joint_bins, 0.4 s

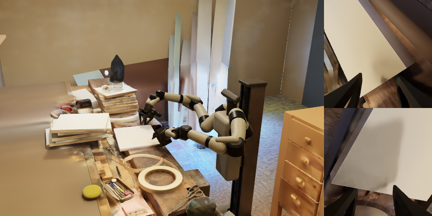R joints 44 104 82 -104 27 -28 -80, 496 -331 91, 39 28 -88, 71 51 48, 45. L joints -62 56 -54 -129 -15 4 -43, 490 -37 93, 42 -62 -67, -37 55 -74, 45. Torso joints 400. Base. Camera 911 1574 913, -26 -90 -34, -96 27 0

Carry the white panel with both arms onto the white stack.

130 119 133 122 126 128 125 127 127 130 126 123 127 135 128 127 128 128 128 128
